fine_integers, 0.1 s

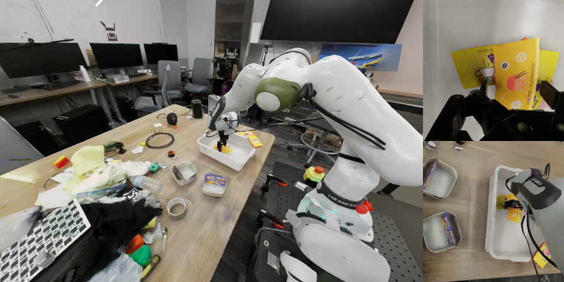R 570 -235 17, -1 -1 -100, 1 -100 1, 74. Camera 276 507 657, 37 -72 -59, -87 -48 3
57020,-23456,1705,31330,98,-140,7431

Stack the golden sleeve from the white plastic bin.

57453,-23704,1627,31342,358,184,7404
